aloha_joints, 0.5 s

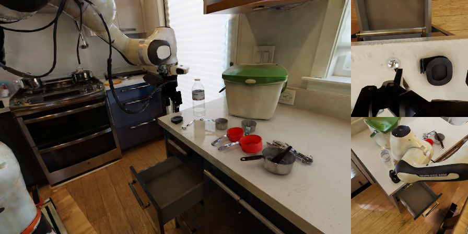R joints 12 14 -5 -110 4 128 23, 617 84 85, 3 3 -100, 32 95 4, 88. Camera 85 -458 386, 65 64 -41, 67 -73 -8
[0.214, 0.245, -0.096, -1.920, 0.071, 2.232, 0.396, 1.00]

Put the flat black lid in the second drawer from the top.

[0.238, 0.381, -0.106, -1.717, 0.059, 2.119, 0.326, 0.99]
